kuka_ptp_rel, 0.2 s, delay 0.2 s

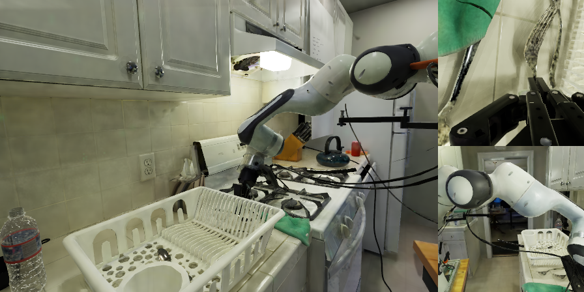R joints -27 52 4 -79 39 112 -40, 669 -135 34, 7 67 -74, 6 74 67, 6. Camera 397 534 385, 44 -88 -15, -89 -45 -3

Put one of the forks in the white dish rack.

PTP_REL {A1 1.82, A2 -6.33, A3 -0.10, A4 -5.04, A5 -0.99, A6 2.20, A7 3.52}
GRIP(0.0)
